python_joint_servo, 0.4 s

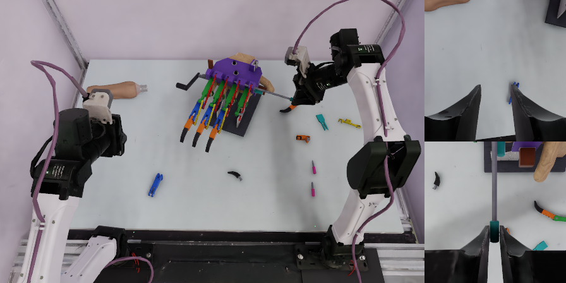R joints 2 108 114 -76 -40 -58, 394 -202 240, 24 66 -72, 93 -36 -2, 11. L joints -4 47 63 -49 2 0, 244 283 276, 84 -11 -54, -11 -99 2, 36. Camera -174 18 958, 51 2 -86, 2 -100 -1
right.servo_j([0.042, 1.888, 1.985, -1.318, -0.703, -1.016])
right.gripper.move(0.011)
left.servo_j([-0.076, 0.826, 1.104, -0.851, 0.028, 0.004])
left.gripper.move(0.036)

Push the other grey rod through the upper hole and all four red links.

right.servo_j([0.062, 1.906, 2.018, -1.318, -0.696, -0.992])
right.gripper.move(0.009)
